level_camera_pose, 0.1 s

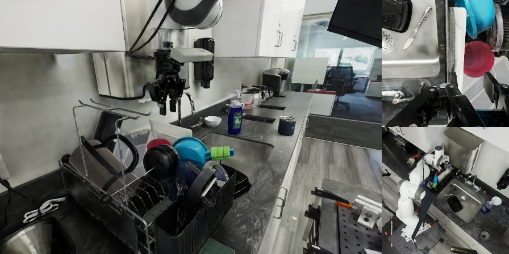R -72 141 552, -5 100 7, -61 2 -80, 40. Camera 437, 0 34 94, 100 1 0
R482535388495600507439502420040

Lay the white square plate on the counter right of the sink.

R482536388495600507439502420039
